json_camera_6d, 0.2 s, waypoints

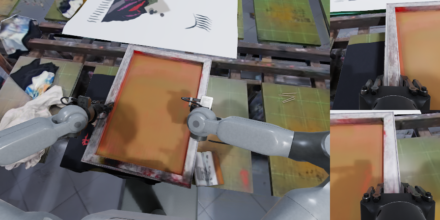R 170 -18 906, 14 -19 97, 97 20 -11, 41. L -273 -39 918, 16 -28 95, 97 22 -10, 41. Camera 896, 0 -43 -91
{"right": {"position": [0.170, -0.018, 0.906], "rotation": [0.172, -0.961, -0.214, 0.974, 0.198, -0.107], "gripper": 0.041}, "left": {"position": [-0.273, -0.039, 0.918], "rotation": [0.177, -0.934, -0.309, 0.972, 0.216, -0.096], "gripper": 0.041}}

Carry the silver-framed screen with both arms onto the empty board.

{"right": {"position": [0.225, -0.047, 0.910], "rotation": [0.174, -0.956, -0.236, 0.975, 0.202, -0.098], "gripper": 0.000}, "left": {"position": [-0.215, -0.067, 0.918], "rotation": [0.171, -0.924, -0.342, 0.971, 0.216, -0.099], "gripper": 0.000}}
